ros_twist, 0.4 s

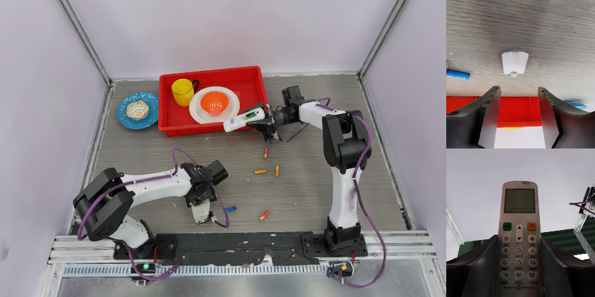R 388 -42 175, -17 98 -10, -99 -17 1, 47. L 222 143 41, 32 10 -94, -26 97 2, 46. Camera -176 18 947, 50 3 -86, -1 -100 -4

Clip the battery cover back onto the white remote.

right_twist: {linear: {x: 0.000, y: 0.000, z: 0.000}, angular: {x: 0.00, y: 0.00, z: 0.00}}
right_gripper: {position: 0.036}
left_twist: {linear: {x: -0.001, y: 0.001, z: -0.001}, angular: {x: -0.01, y: 0.00, z: 0.01}}
left_gripper: {position: 0.046}
